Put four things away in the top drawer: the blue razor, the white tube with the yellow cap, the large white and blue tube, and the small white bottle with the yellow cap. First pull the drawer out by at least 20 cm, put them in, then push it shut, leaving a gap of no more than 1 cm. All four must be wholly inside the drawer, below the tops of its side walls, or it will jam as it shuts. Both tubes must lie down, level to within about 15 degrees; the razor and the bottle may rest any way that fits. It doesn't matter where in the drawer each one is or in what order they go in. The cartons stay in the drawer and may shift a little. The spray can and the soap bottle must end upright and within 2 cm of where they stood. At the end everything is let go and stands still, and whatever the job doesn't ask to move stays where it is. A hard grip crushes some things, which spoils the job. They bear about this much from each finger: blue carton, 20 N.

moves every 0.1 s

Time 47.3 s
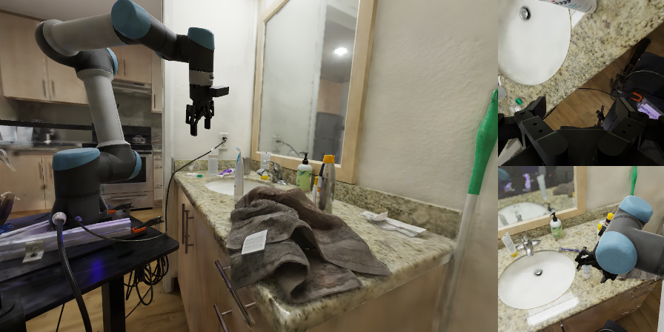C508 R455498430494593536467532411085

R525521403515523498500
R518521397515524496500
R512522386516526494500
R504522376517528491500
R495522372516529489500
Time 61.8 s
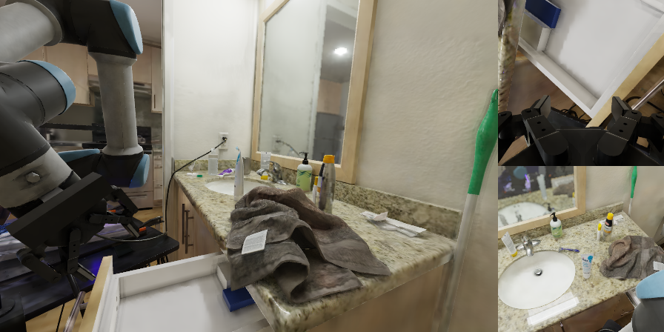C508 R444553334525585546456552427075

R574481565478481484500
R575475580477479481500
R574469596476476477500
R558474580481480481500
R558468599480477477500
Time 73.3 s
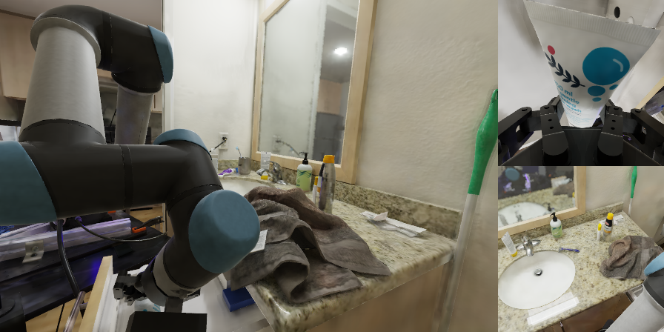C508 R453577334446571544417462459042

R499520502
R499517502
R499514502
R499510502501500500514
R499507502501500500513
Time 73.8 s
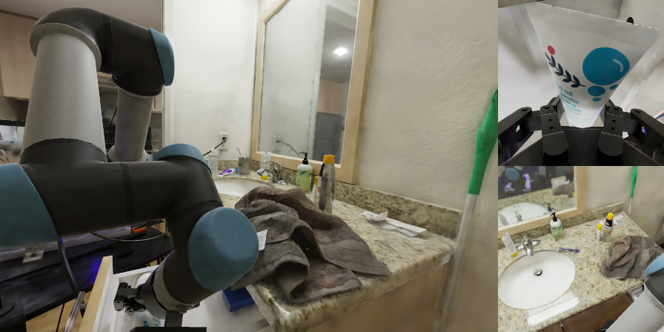C508 R452581334446571544417462459042

R499504501501500500513
R499503501500500500513
R499502501500500500511
hold
hold
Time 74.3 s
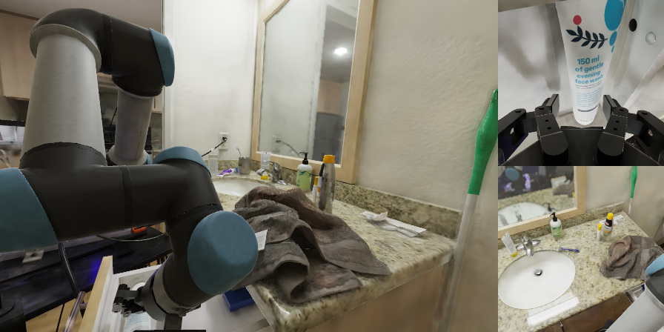C508 R452582334446571545417462459055

hold
hold
hold
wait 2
R513483489
R525467479
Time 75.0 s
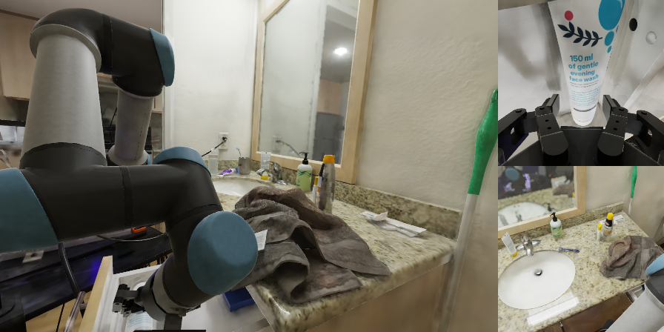C508 R453581334446571545417462459054

R523457497497495494506
R516451519493491487506
R507450542490487481506
R500450558488485477506
R495451567487483475500
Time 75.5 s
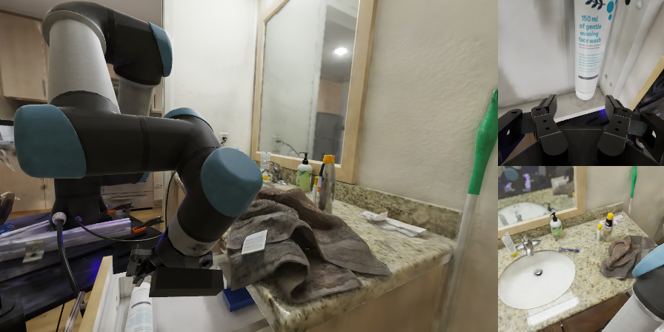C508 R456568340452580535416471454060

R493451571486483474500
R492451573486482474500
R492451574486482474500
R492452574486482473500
R492452574486482473500
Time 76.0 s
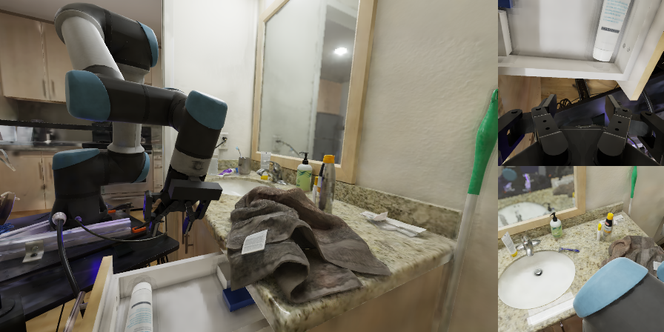C508 R454554361471595516420486442060

R492452574486482473500
R492452575486482473500
R492452575486482473500
R492452575486482473500
R491452575486482473500
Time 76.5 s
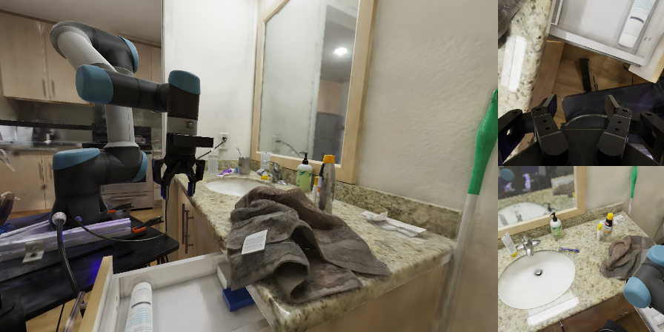C508 R451539383498600499429498429060

R491451575486482473500
R491451575486482473500
R491451575486482473500
R491451575486482473500
R491451575486482473500
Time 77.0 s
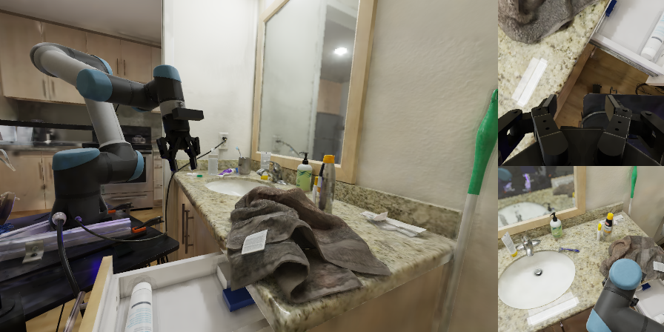C508 R449525406526596487444504417060

R493462557489486480500
R495474539493491486500
R496484522496495492500
R498492511498497496500
R499495506
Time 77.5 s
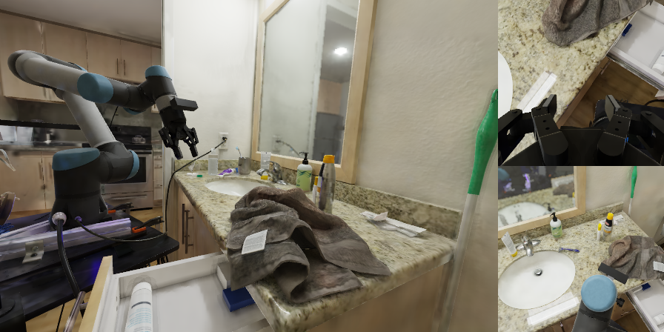C508 R447518417541590484453505412060

R499497503
R499498501
hold
hold
hold
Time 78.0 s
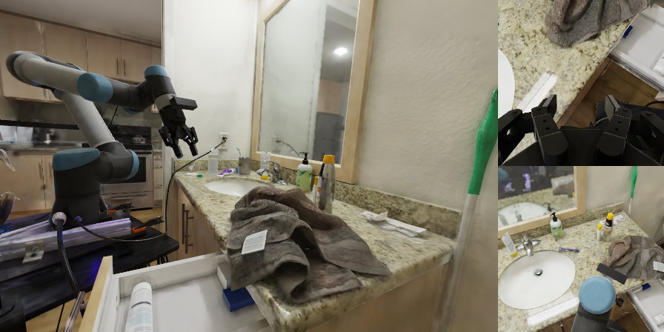C508 R447517418542589483454505411060

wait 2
R503499500
R509494502499500500500
R520486506498499500500
R535475511496498499500
R551466519494496498500
R568459529493495497500
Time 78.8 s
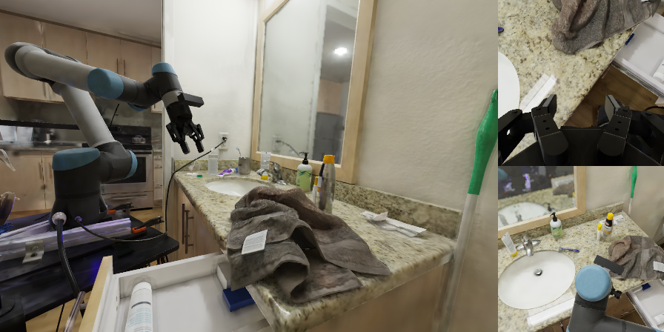C508 R453512420542589482455503411060

R584456543492494496500
R597457561491493494500
R607461581491492492500
R585472570493494493500
R587478588493494492500
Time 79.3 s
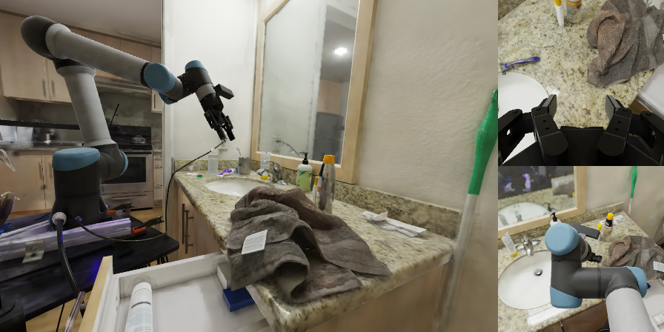C508 R480501437548585477461497408060

R587486609493493490500
R568490591495494492500
R569497615495493490500
R549500589497495492500
R549506613497494490500
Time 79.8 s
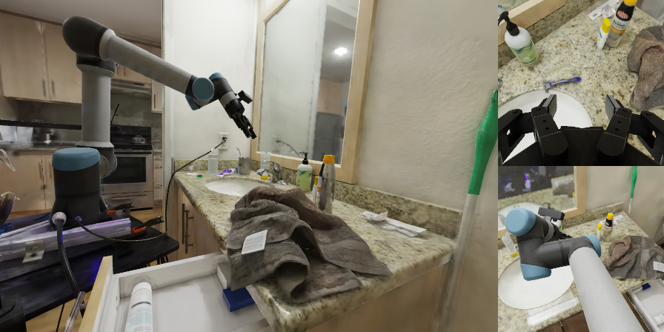C508 R501498466557579476467495406060

R545514636497494489500
R534513615498495491500
R527520634498494489500
R517517600499495492500
R510523616499495490500
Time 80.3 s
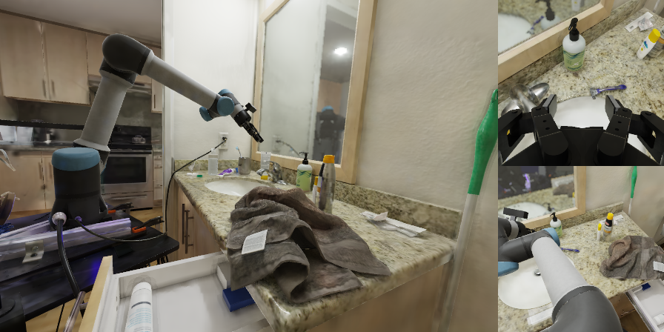C508 R510503501565572477472495404060

R501529627500494489500
R499524604500495491500
R491528608501495491500
R486529602501495491500
R483528594502496492500
